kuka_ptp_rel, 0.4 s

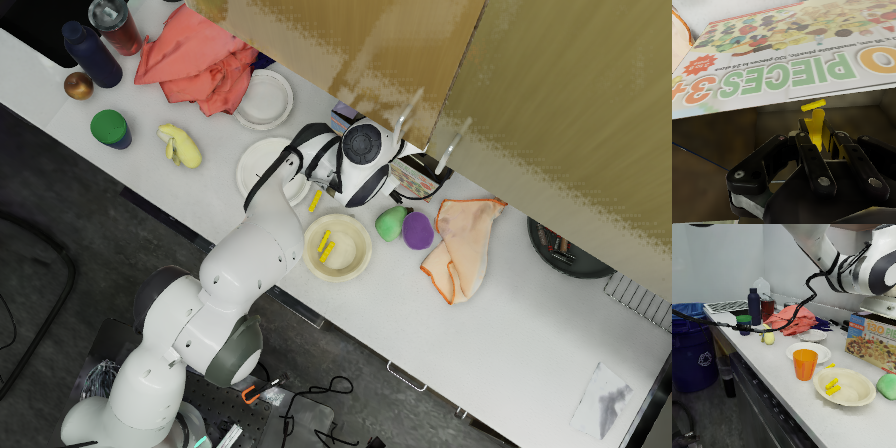R joints -13 40 -7 -82 3 155 6, 811 -272 130, 50 -21 -84, 41 91 2, 22. Camera 295 -286 1460, 19 7 -98, 36 -93 0

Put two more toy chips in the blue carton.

PTP_REL {A1 -1.30, A2 12.04, A3 0.56, A4 20.92, A5 0.46, A6 -16.22, A7 -0.19}
GRIP(3.5)
